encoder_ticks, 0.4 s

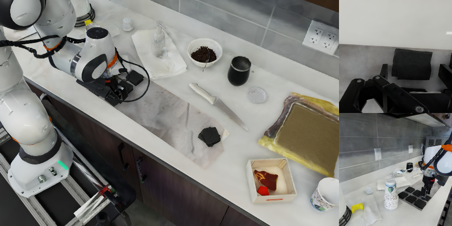R joints -5 2 14 -168 -5 170 2, 327 62 13, 0 0 -100, -21 98 0, 77. Camera -50 -661 1043, 39 41 -82, 72 -69 0
1992,2070,2207,140,1986,3980,2070,77

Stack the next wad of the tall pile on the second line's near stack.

1956,1993,2140,166,2052,3876,1966,76
